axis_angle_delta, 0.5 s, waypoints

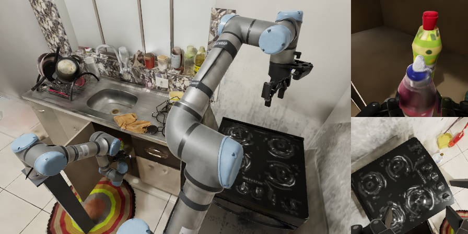R 632 -572 1143, -6 -17 -98, -95 31 0, 87. L 542 459 149, 48 72 -50, 83 -55 0, 53. Camera -116 -616 1628, 62 43 -66, 57 -82 0

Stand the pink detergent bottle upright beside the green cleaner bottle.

right position: 0.0 0.0 0.0; rotation: 0.08 -0.16 -0.98 0.8; gripper: 8.8
left position: -0.1 0.0 0.1; rotation: -0.95 0.15 -0.27 0.2; gripper: 8.8
